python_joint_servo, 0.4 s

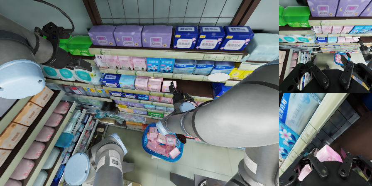R joints -47 -122 -127 -111 -56 226, 620 -102 69, 99 17 -1, 11 -67 -73, 87. L joints -46 -54 -111 -84 71 40, 375 360 427, 47 -1 -88, -1 -100 0, 88. Camera 73 -4 764, 52 19 -83, 20 -98 -10
right.servo_j([-0.813, -2.136, -2.215, -1.932, -0.983, 3.946])
right.gripper.move(0.087)
left.servo_j([-0.802, -0.941, -1.937, -1.469, 1.231, 0.695])
left.gripper.move(0.088)

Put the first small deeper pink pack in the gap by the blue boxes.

right.servo_j([-0.768, -2.107, -2.291, -1.883, -0.938, 3.946])
